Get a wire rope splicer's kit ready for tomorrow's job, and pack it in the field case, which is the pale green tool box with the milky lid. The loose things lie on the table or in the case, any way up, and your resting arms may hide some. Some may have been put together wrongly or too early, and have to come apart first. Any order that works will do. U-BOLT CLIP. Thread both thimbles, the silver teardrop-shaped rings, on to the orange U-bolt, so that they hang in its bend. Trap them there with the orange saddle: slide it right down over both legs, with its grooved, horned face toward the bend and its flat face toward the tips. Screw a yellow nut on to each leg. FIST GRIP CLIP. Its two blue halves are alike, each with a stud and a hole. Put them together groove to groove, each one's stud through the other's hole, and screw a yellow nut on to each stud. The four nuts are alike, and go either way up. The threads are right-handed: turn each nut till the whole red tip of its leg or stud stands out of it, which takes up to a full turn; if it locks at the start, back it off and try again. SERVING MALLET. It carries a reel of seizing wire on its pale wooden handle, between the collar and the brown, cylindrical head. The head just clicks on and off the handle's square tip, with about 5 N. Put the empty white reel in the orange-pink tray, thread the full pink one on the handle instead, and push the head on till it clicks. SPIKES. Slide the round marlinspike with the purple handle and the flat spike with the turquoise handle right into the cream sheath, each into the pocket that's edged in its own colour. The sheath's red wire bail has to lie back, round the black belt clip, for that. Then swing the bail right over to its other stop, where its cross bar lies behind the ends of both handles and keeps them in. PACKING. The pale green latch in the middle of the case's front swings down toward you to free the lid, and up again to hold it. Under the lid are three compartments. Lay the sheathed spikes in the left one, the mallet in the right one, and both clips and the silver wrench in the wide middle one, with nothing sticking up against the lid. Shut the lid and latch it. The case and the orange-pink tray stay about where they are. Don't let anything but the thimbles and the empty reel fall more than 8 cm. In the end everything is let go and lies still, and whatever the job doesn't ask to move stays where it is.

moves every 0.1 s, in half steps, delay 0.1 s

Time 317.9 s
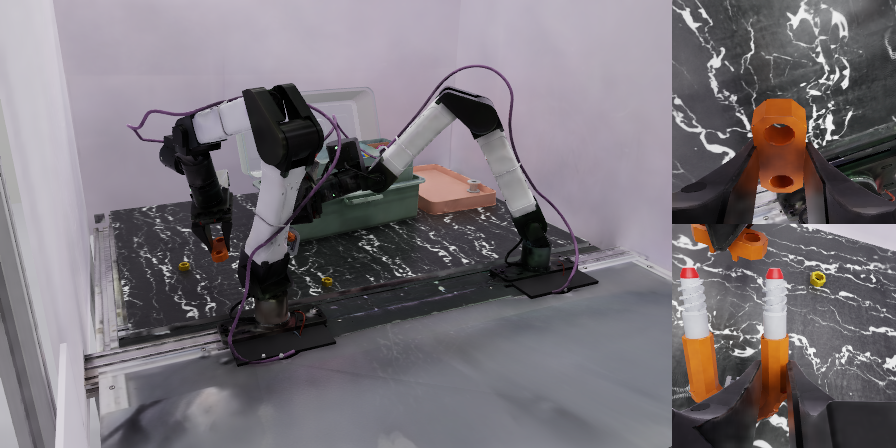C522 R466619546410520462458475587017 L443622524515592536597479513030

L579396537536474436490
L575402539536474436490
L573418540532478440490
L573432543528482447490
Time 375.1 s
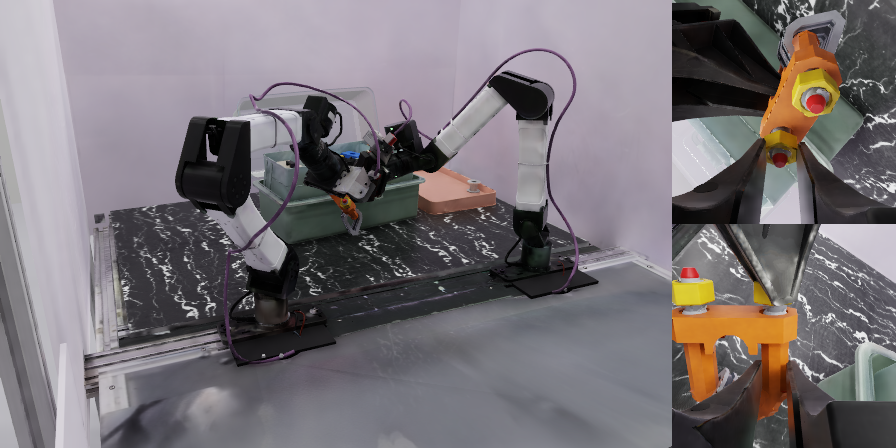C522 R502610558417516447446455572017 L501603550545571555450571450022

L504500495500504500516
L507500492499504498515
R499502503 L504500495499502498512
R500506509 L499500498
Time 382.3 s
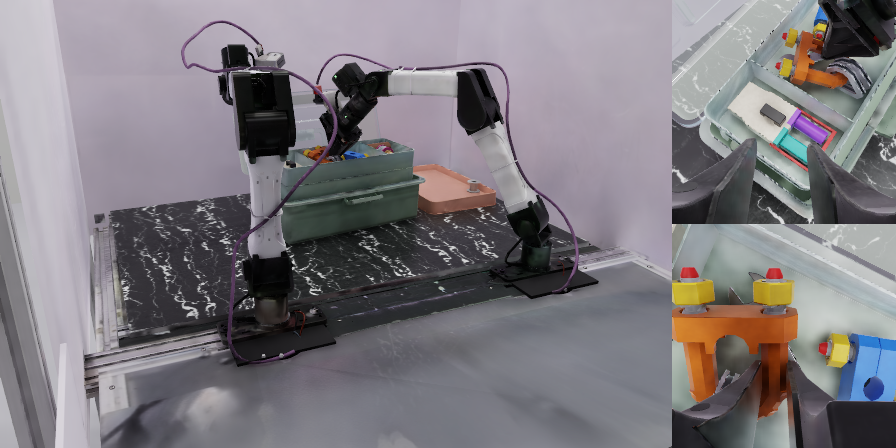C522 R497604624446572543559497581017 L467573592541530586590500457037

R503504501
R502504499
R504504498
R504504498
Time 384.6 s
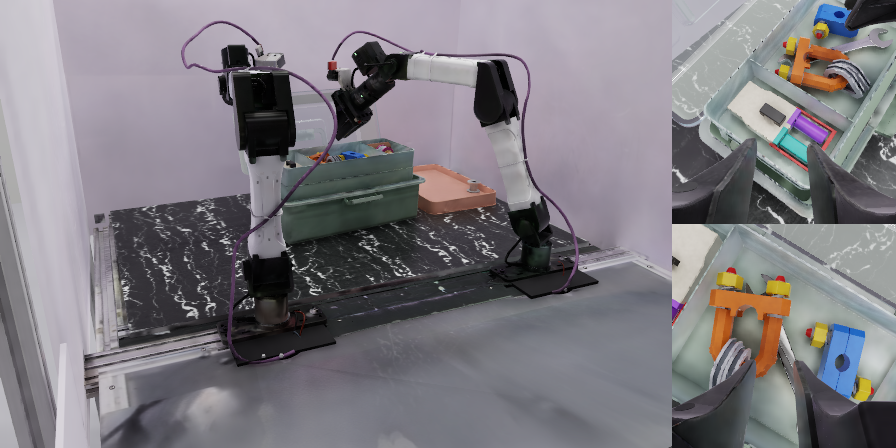C522 R508586624429560537547501588028 L467574592541530586590500457037

R634432531520442542500
R625442526518444538500
R622448521517444536500
R602450518517450532500
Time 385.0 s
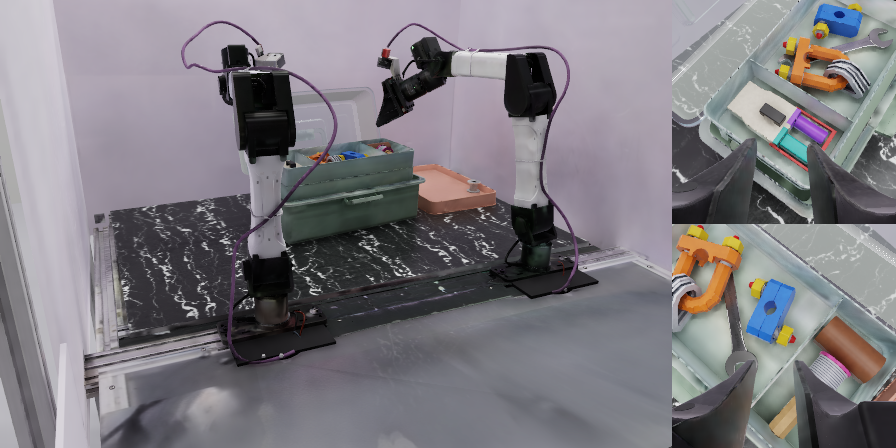C522 R530582634417548527533503594028 L467574592541530586590500457037

R588452512515454528500
R553462497511462521500
R526466493509468518500
R503478485504476512500
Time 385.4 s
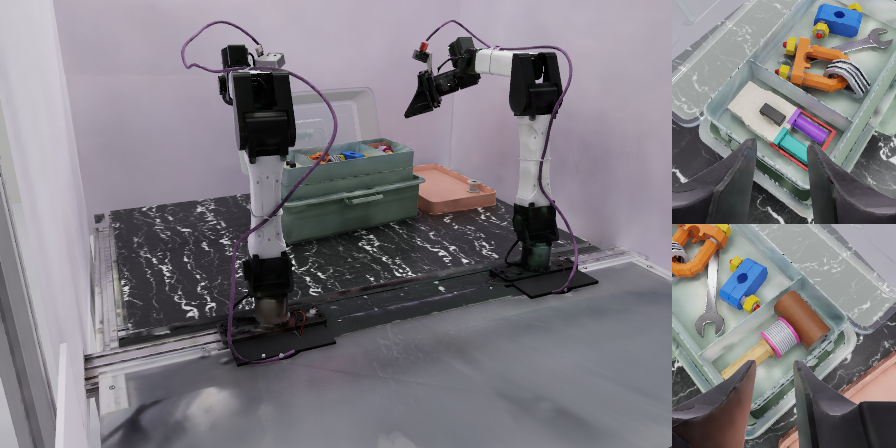C522 R547577640408535518519499598028 L467574592541530586590500457037

R496482484502482508500
R495482487501488506500
R497484490500492504500
R497484495500494504500
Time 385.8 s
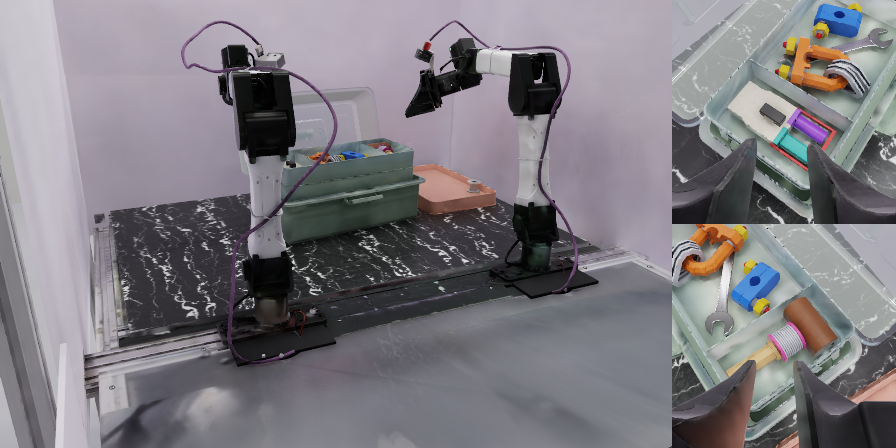C522 R546576638407533513513499599028 L467574592541530586590500457037

R497484495500494504500
R498486496
R501494497
hold
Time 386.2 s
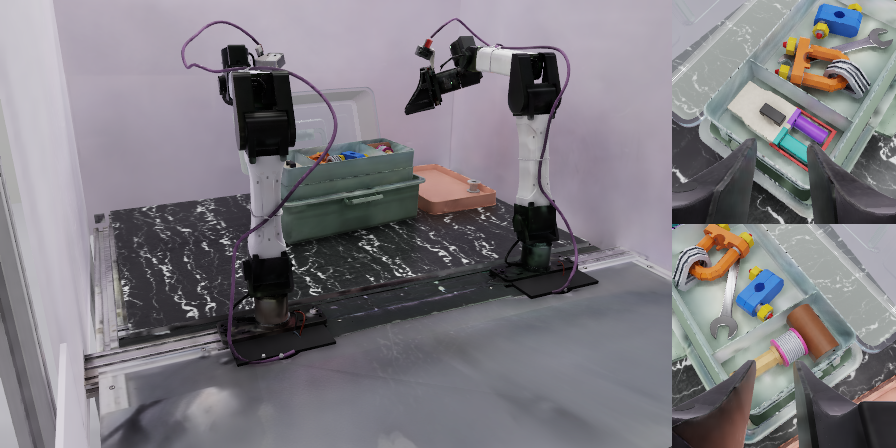C522 R545574638406531510510498599028 L467574592541530586590500457037

hold
hold
hold
hold
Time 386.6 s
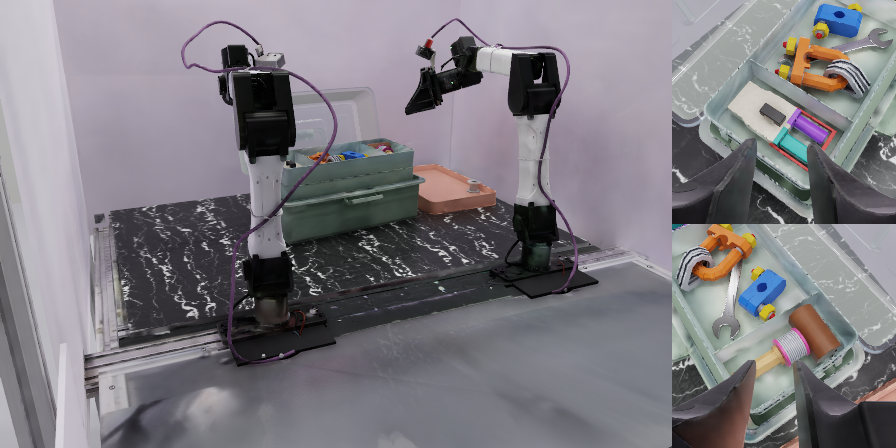C522 R546574638406531510510499599028 L467574592541530586590500457037

hold
R507488530513518507500 L483492523516494496500
R516478560528536515500 L467484545533488494500
R534486593536554526490 L437480565551480489486
R548478615541566535490 L410468577564472484486
R540474644540564542486 L382452576568470484482
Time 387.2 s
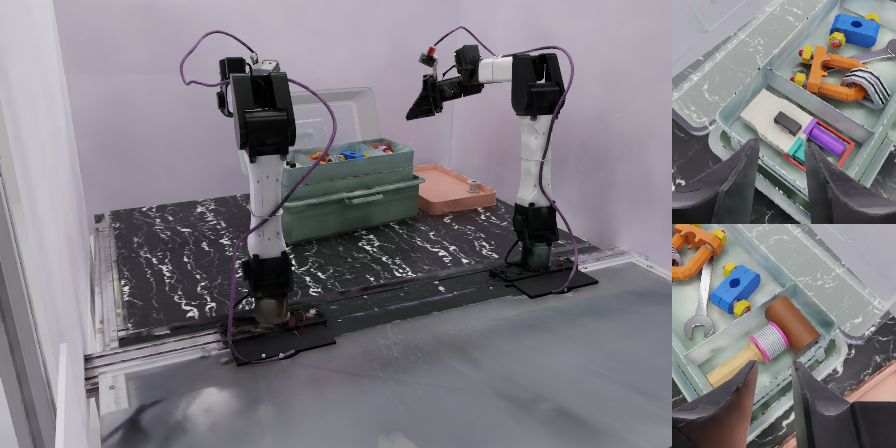C522 R549581646407525527526495596018 L461579598536518592593501463023

R529478666535558545493 L367434569568468484491
R493472667533548553491 L367428578567470489487
R466484661527540556495 L373432585566474492493
R442498642524536558490 L397468600555478493494
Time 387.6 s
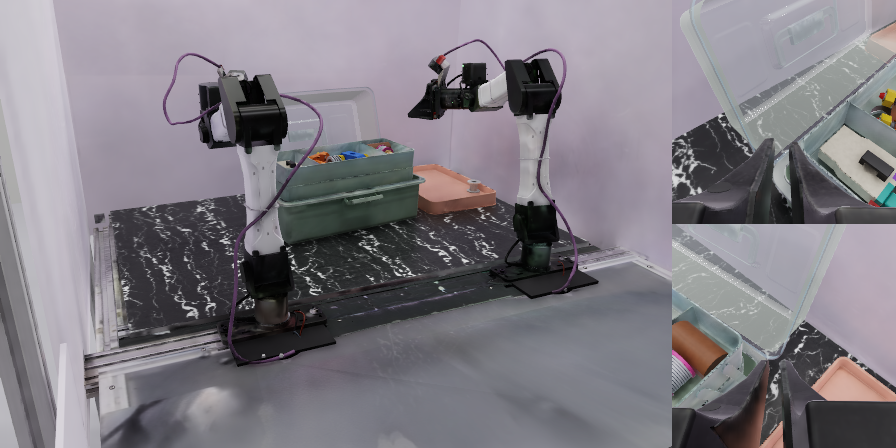C522 R551583666412507547546490588008 L443580608523496597597501477009

R431488630527534560495 L406488609548480493500
R409490598527526556500 L438504605537484494496
R405500577525522550500 L464514603530488493500
R420486545515518537500 L493486581520492496500
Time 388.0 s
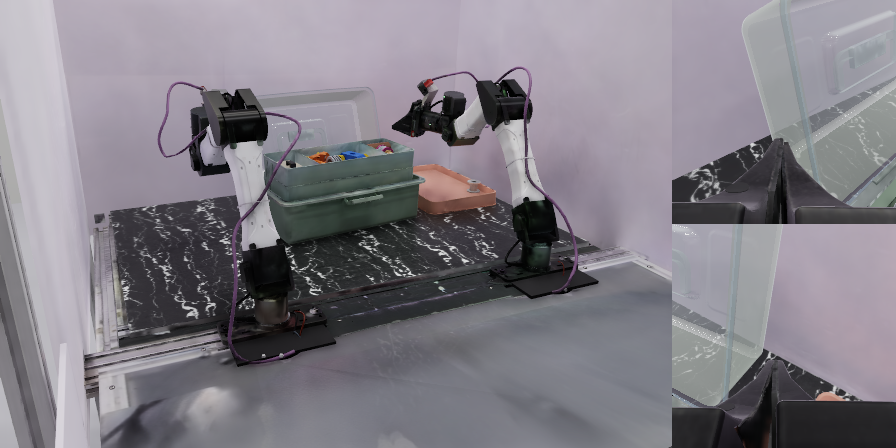C522 R538597687419486558558499581000 L429592627514482597599499485000

R434462521509516525500 L513458563514494497500
R454410495512514518500 L534410539516496500500
R461366482520512517500 L538380525520494503500
R464386474516510514500 L537398519514494501500
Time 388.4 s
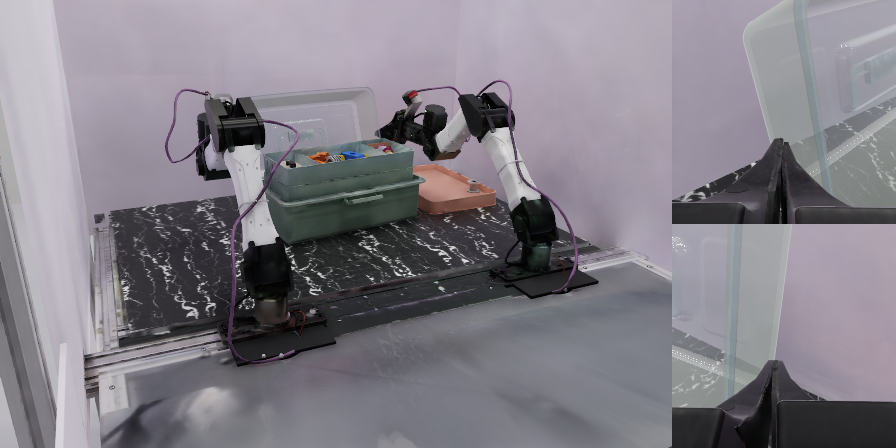C522 R529599689422481559560501580000 L433590636514478596599499485000

R462398466513510511500 L538408516514494501500
R464404467513508511500 L536410513515496503500
R464416462512506510500 L547408511515500503500
R477430474511502508500 L531424506514502501500
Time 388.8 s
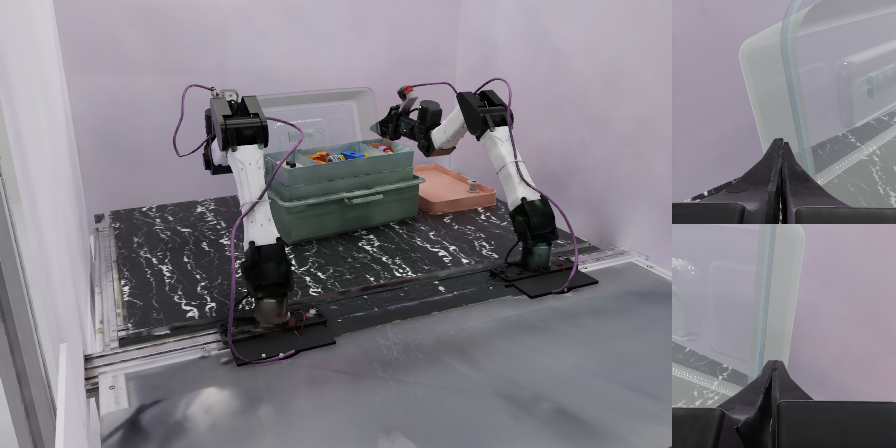C522 R527596688425480563564501577000 L433589638508479597600498491000

R489442483511502508500 L515436503513502500500
R488442482511500508500 L516436500514504501500
R488442482509498509500 L519436501514506501500
R488442482509498509500 L519436501514506501500
R488442482509498509500 L519436501514506501500
R487442480511498508500 L519434501514506501500
R487442480511498508500 L519436501514506501500
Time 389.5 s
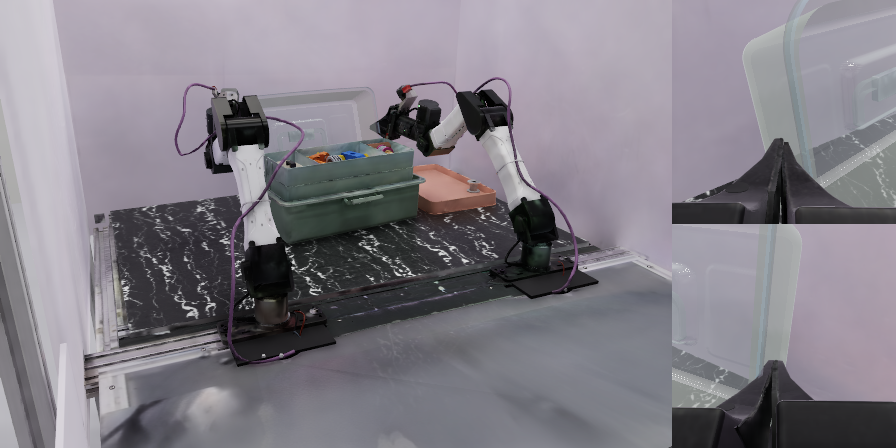C522 R526596689425480564565501576000 L433588639507479597600498492000

R488442482509498509500 L519442501513506502500
R488444482509498509500 L520456499510506502500
R488450482508498507500 L520466496507506501500
R487462484507498505500 L520470496507506501500
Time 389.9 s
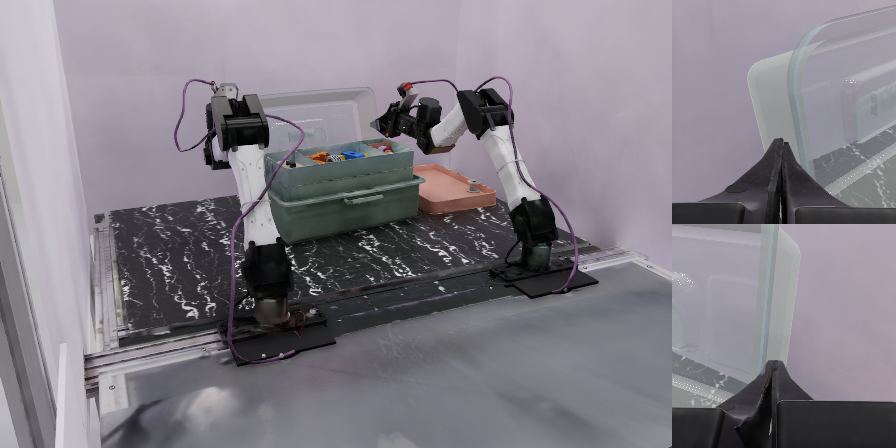C522 R527592688426478564565501576000 L433585639507476597600499492000

R485482485505496502500 L519470497507506501500
R484498488 L519472497505504502500
R484506488 L518472495505504502500
R485506490 L516474496505504502500
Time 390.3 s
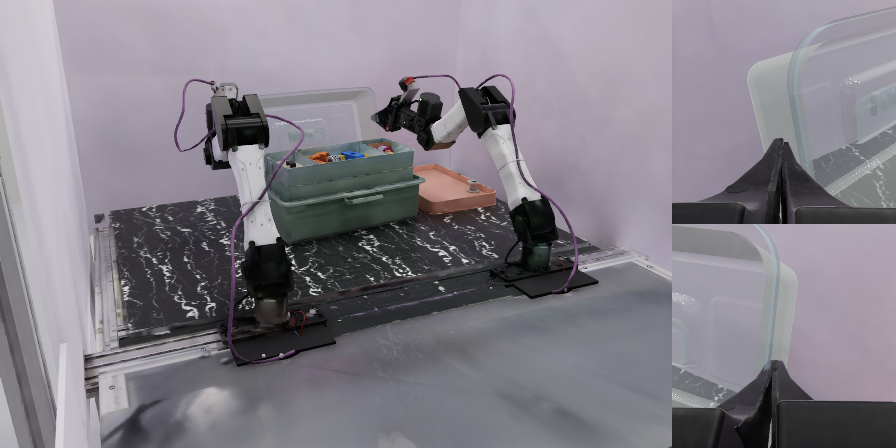C522 R527588688428475565567500575000 L433584639507475597600498493000

R485506490 L517482498505504502500
R485506490 L516494500504504503500
R485506490 L515502503
R486506491 L514502501
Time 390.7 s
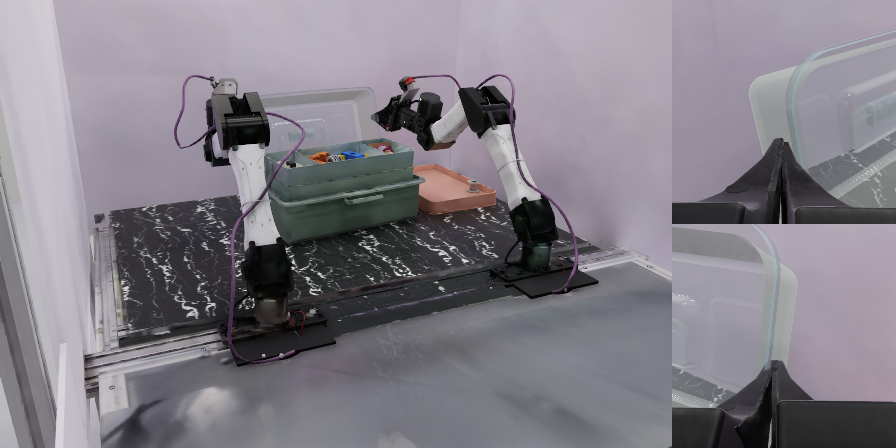C522 R527588688428475565567500575000 L433581638507474596600498493000

R486506491 L514502501
R486506491 L513502502
R488506490 L513502502
R489506492 L513502502
R489506492 L513502502
R489506492 L513502502
R489506492 L513502502
R489506492 L513502502
R489506492 L513502502
R489506492 L513502502
R489506492 L513502502
R489506492 L513502502
R490496485498488501500 L520502494500510500500
R491488478499482503500 L525504487498514501500
R492474468502470504500 L532500479497522499500
R495460460504458503500 L539496468497530499500
R498470449501444502500 L548492454497540499500
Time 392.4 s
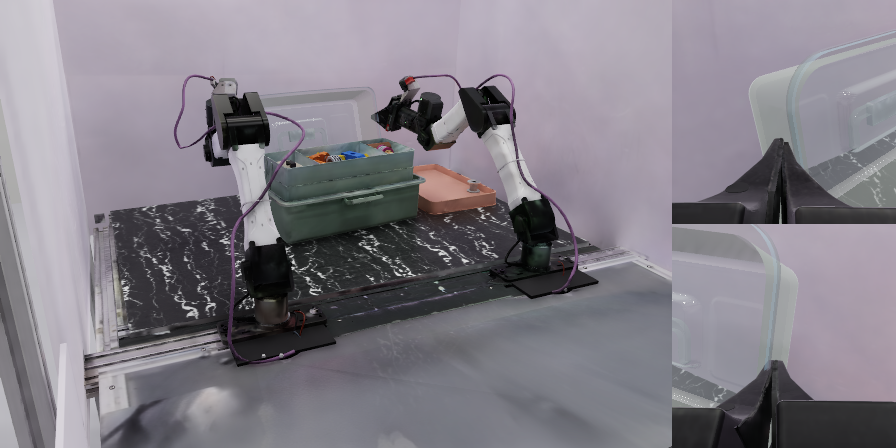C522 R528587687425474561564499577000 L434580637509473596600498490000

R501482443496434500500 L555490446496548500500
R507484433495426498500 L563492435496554500500
R512488425495418496500 L567494426494558501500
R518494423498424492500 L570504420490556503500
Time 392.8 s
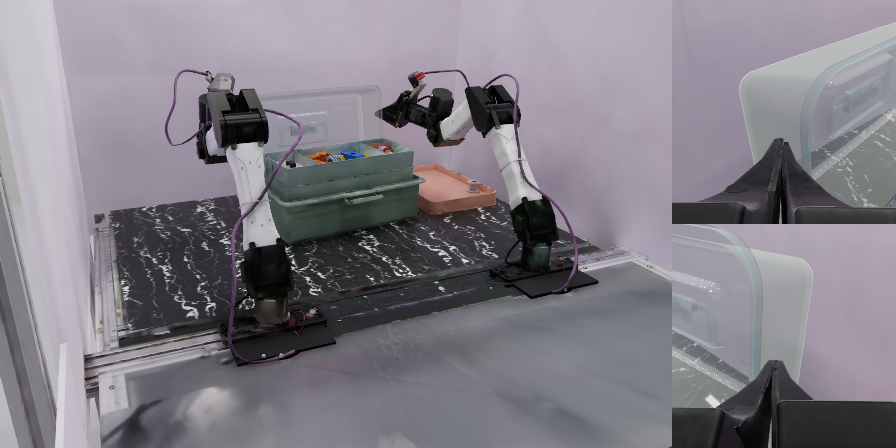C522 R531583682412473540541500591000 L437576630525472593596499474000

R524502422499432489500 L570512415488550504500
R528508417500456487500 L569524413487536505500
R530510416500474487500 L568536414485524506500
R529522419495486487500 L566550415481516503500
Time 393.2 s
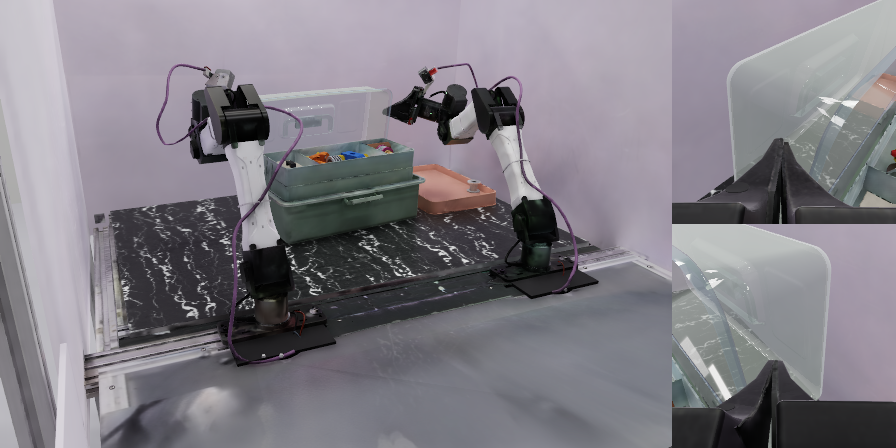C522 R536581672405475517519493598000 L444574617539474588592501460000

R533530421489490483500 L565562418480514504500
R530540428488492482500 L563574423478512505500
R529548430486494482500 L561582427478512505500
R529558435485494481500 L557594433475510504500
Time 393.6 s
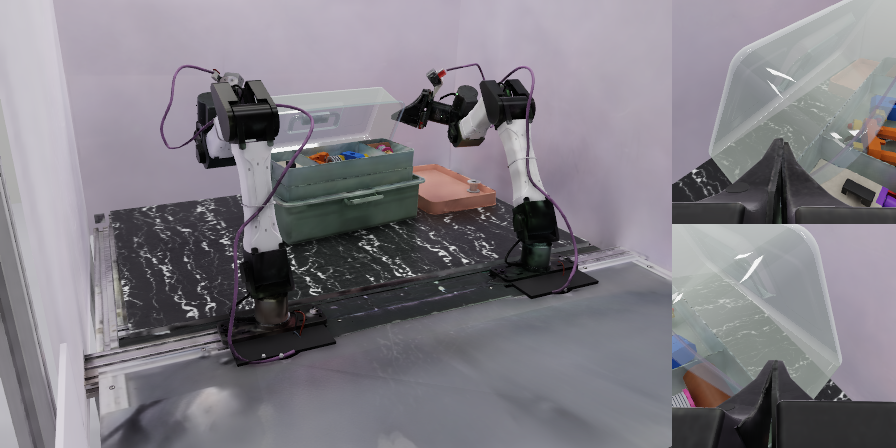C522 R541583662403480516518492598000 L450576606541478588591503459000

R528568438483494480500 L555606437472510503500
R526576443482494478500 L551614443470510503500
R525582448479494477500 L547622448468508503500
R523586454476494476500 L544626454465508503500
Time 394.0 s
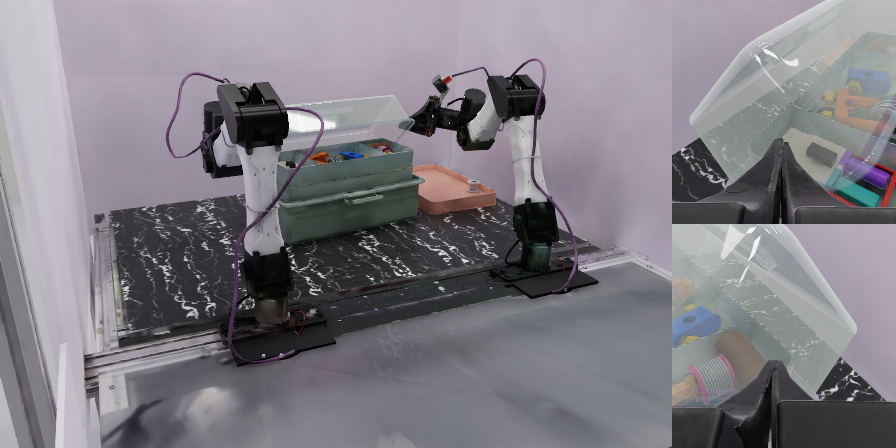C522 R545589653402487516518489598000 L457582595542483589591506458000

R520590457474494477500 L539632459464508501500
R519592463473496478500 L534632466462508497500
R518594466471496479500 L530634471460508497500
R516592471470496482500 L527632474459508495500
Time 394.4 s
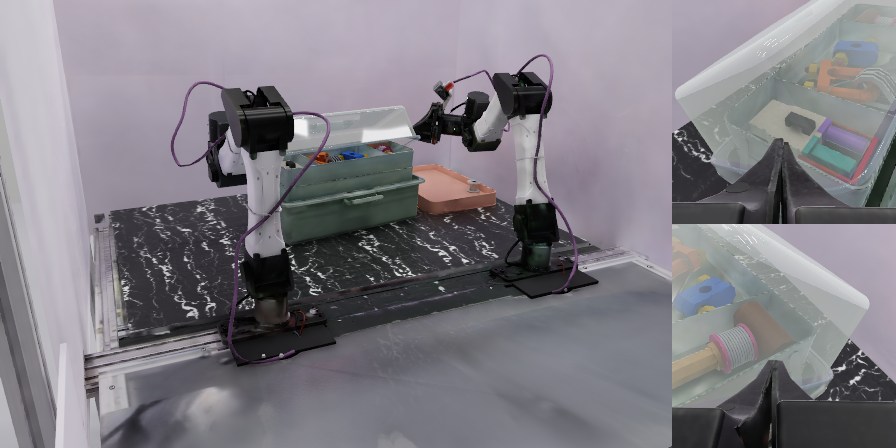C522 R547594648401494516517486598000 L460588589543488589590510458000

R515592474467498481500 L525634478458506493500
R514590475466498484500 L522634482457506491500
R513588477465498485500 L520632483459506490500
R513580477466498487500 L519624485459506490500
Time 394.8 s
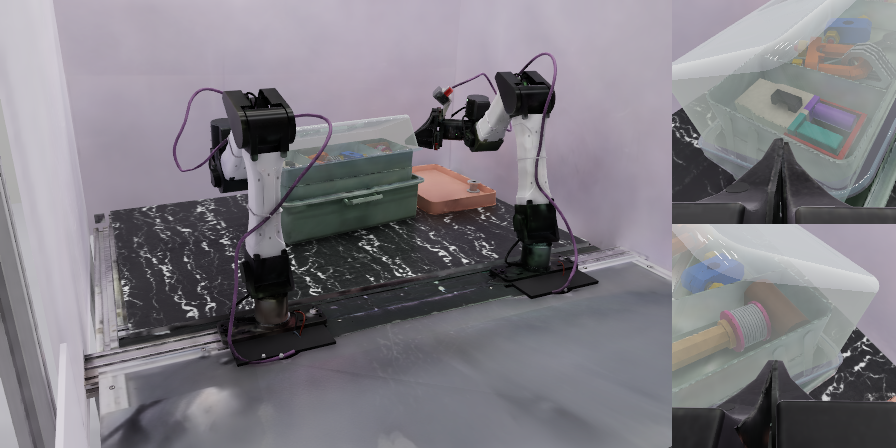C522 R548598647401499516516485598000 L461594587544493590590510457000

R512572480467498488500 L518618486461506491500
R523570492468498490500 L506608481463506490500
R532568505466498491500 L493600474468506490500
R532560501467500493500 L490588481470506491500
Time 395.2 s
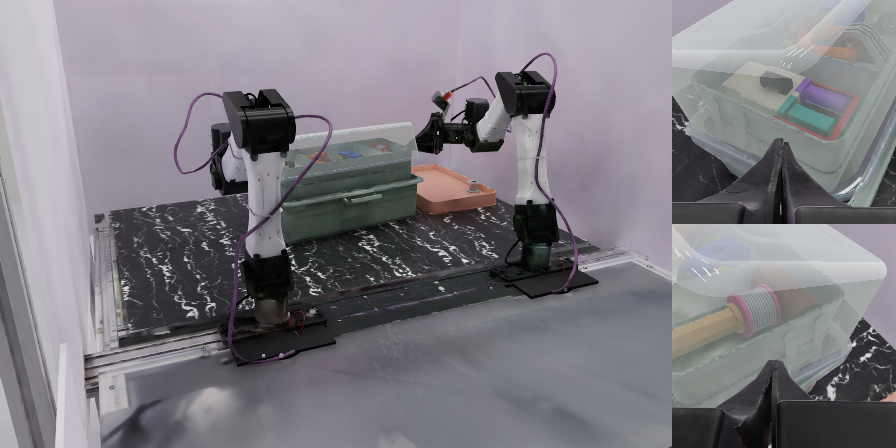C522 R549601646401501515514486598000 L462598586545496589589509456000

R530552497468502495500 L487574489475504491500
R530548500470502495500 L485570492476500490500
R528546501472504494500 L484570495476498490500
R528546501472504494500 L484570495476498490500
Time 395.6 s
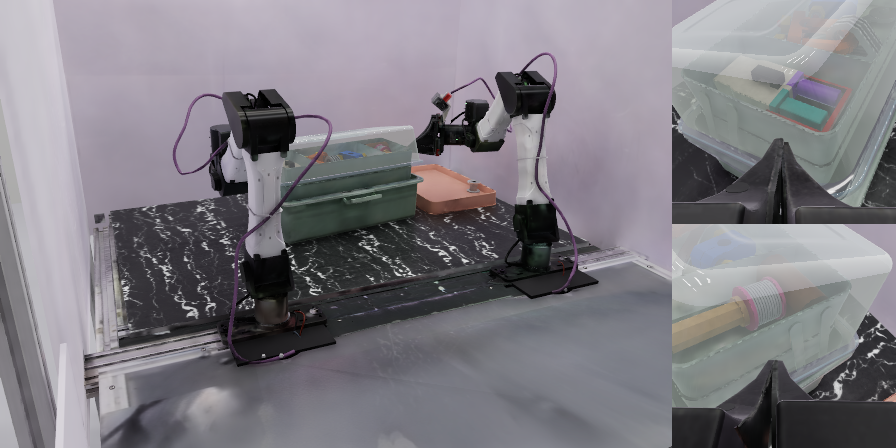C522 R549602645401502513513488598000 L463598585547497588588509454000

R528546501472504494500 L484570495476498490500
R529546503472504494500 L484568495476498490500
R529544503472504494500 L482568496476498490500
R529542503473504496500 L483564498476496490500
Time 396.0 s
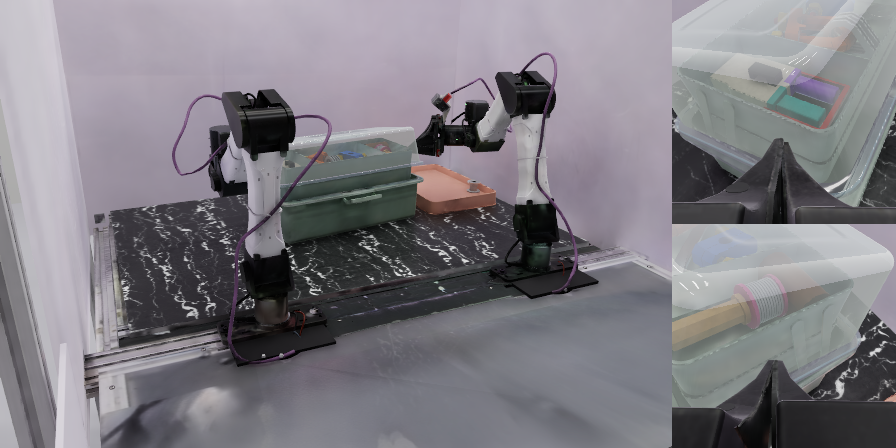C522 R549603645401503512512489599000 L463600585549498587587507451000

R528540506476506497500 L483554498480494492500
R527538508478508496500 L482542500483490493500
R526536511478508496500 L482534500488490495500
R525538514479510495500 L482528500489490497500
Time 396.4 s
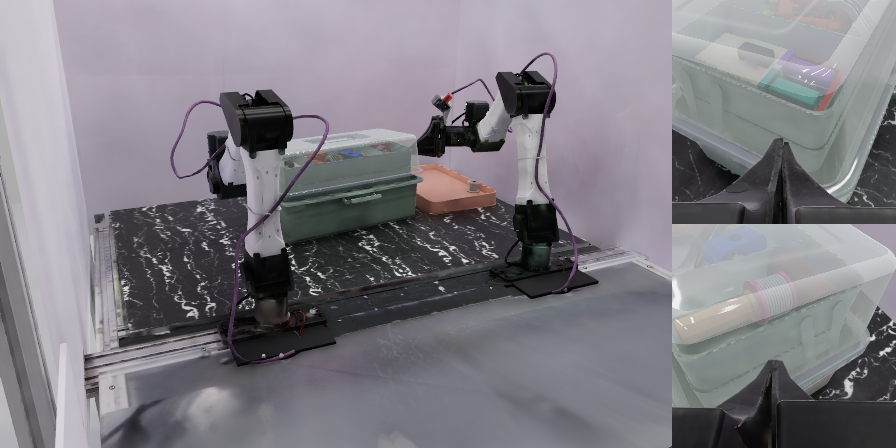C522 R549603644401503510509491599000 L463604585550502586586502450000

R524536515480512497500 L482522500492490498500
R525536516482512496500 L485516501495490498500
R525534521482514496500 L485510501498492501500
R522532520482514496500 L489508501498492501500
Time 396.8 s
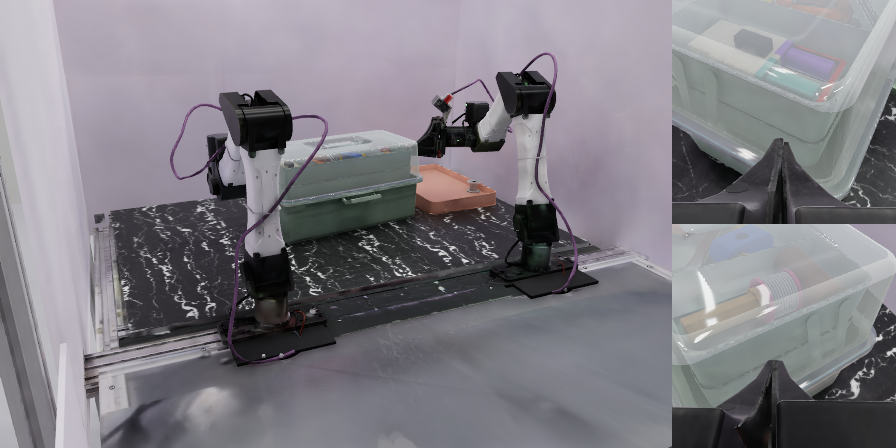C522 R549604643400504508508493599000 L463606584550504587587499450000

R522530520485514497500 L490504503
R517524520490512498500 L492500502
R514518518495512498500 L496498502
R511508517499510498500
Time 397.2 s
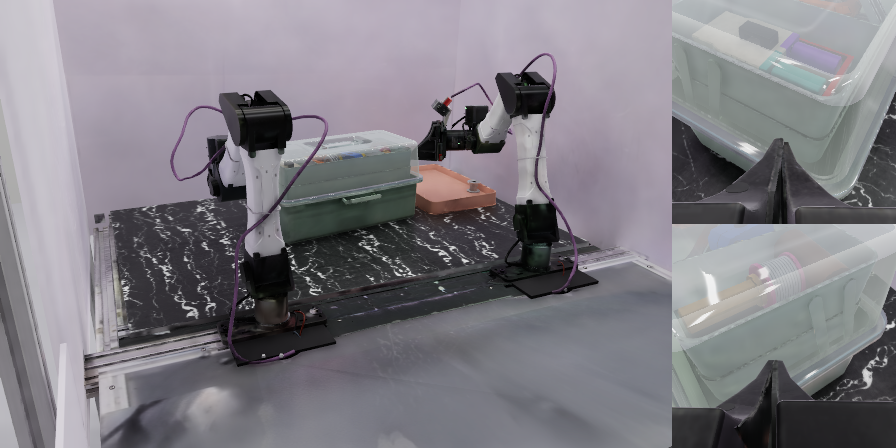C522 R550608643401506509509501600000 L462607585548505588588498452000

R508496514504508500500
R504492512506506499500
R502490508507502501500
R500490504507500501500
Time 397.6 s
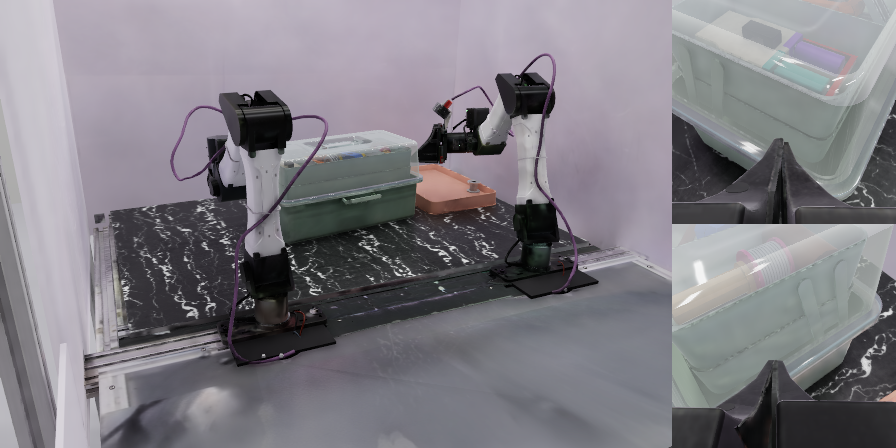C522 R551609644401506512513502599000 L462607585547505588588499453000

R501490502507500501500
R498490501507500501500
R498490501
R500492500
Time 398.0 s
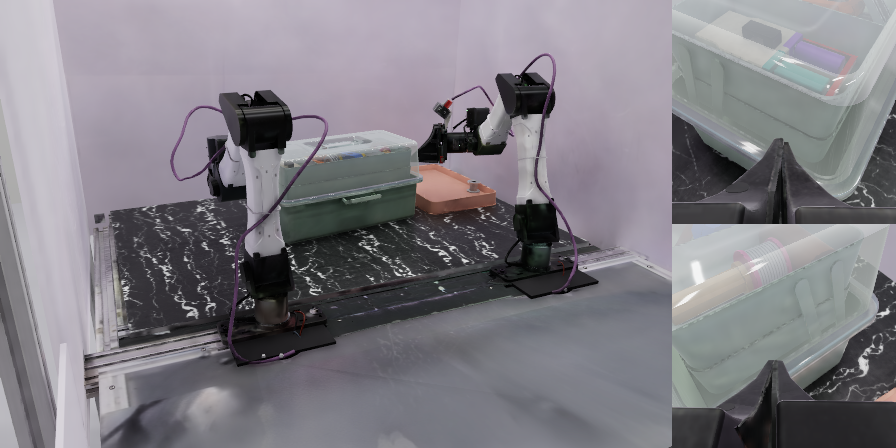C522 R551609644401506513513501599000 L462607585547505588588499453000

R500492500
R499494498
R499496498
R499496498
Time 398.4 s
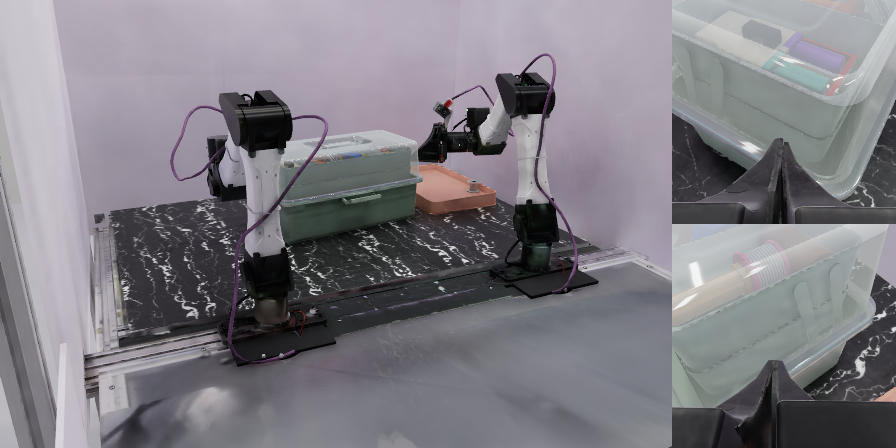C522 R551609645401506513513500599000 L462607585547505588588499453000

R499496498
R499496498
hold
hold
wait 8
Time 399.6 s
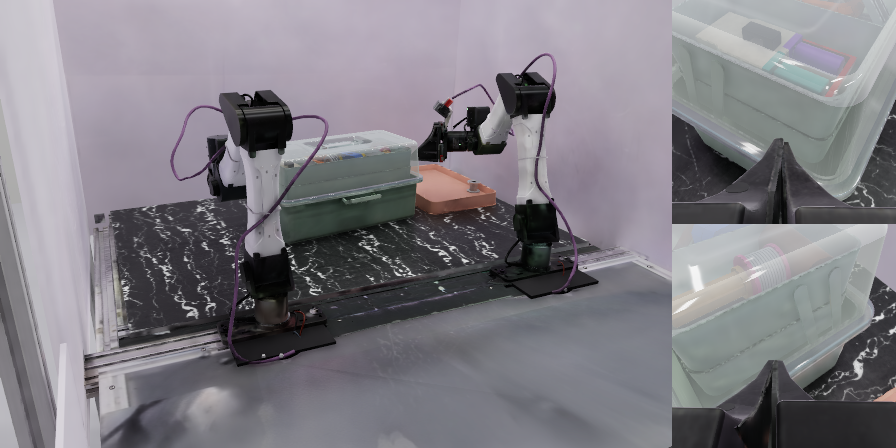C522 R552608645401506513513499599000 L462607585547504588588499453000

hold
R519506506494496501500 L486498487500506500500
R539510513491494500500 L475496475500510500500
R547472525489500497500 L461492462500510500514
R547436536490508494500 L459486454499508498510
R529398534491512491500 L471480450499508498524
R518372522493516490500 L480478449499508498513
